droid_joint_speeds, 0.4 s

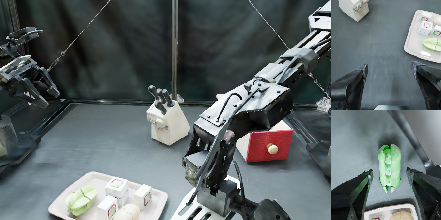R joints 34 31 -4 0 63 -109, -263 -73 29, 0 0 -100, -81 59 0, 49. L joints -6 -77 68 12 50 -16, 16 291 182, 6 -76 -65, -100 -9 1, 69. Camera -583 -35 416, 92 6 -40, 7 -100 0

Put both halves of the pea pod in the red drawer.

[0.00, 0.00, 0.01, 0.00, -0.01, -0.02, 0.71, 0.00, 0.00, 0.00, 0.00, 0.00, 0.00, 0.00]
